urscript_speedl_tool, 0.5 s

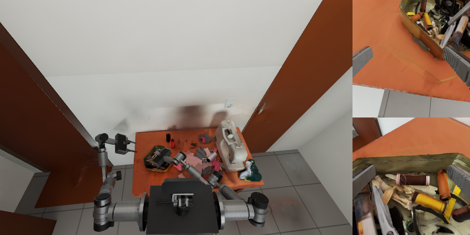R -191 1186 591, -62 58 52, 63 -1 77, 82. L -343 1122 617, 66 73 18, 27 0 -96, 79. Camera 1274, 1 76 65, 100 -1 0

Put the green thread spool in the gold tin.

speedl(in_tool([-0.035, 0.136, -0.130, -0.45, -0.22, 0.38]), a=5) # right
rq_move(28) # right
speedl(in_tool([0.000, 0.000, 0.000, 0.00, 0.00, 0.00]), a=5) # left
rq_move(35) # left
